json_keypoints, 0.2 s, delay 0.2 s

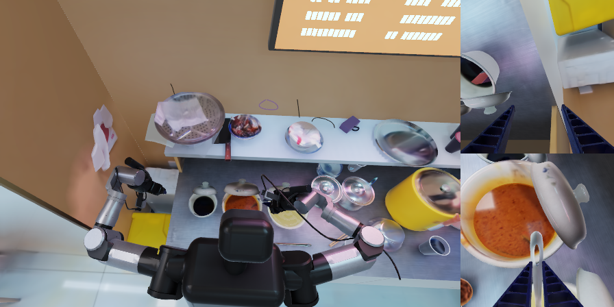R 366 -153 168, 25 61 -76, 96 -23 12, 14. L 378 398 199, 12 -20 -97, 30 94 -16, 63. Camera -96 19 1336, 54 2 -84, 5 -100 1
{"right": {"points": [336.7, -225.4, 258.8, 349.5, -148.5, 166.0, 382.8, -156.6, 170.3]}, "left": {"points": [362.9, 421.9, 315.1, 390.5, 437.1, 192.1, 365.2, 358.7, 205.0]}}

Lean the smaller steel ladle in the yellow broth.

{"right": {"points": [336.8, -248.9, 239.4, 360.2, -167.2, 154.1, 379.3, -172.7, 156.4]}, "left": {"points": [362.7, 421.9, 314.9, 390.4, 437.4, 191.8, 365.0, 358.4, 204.8]}}
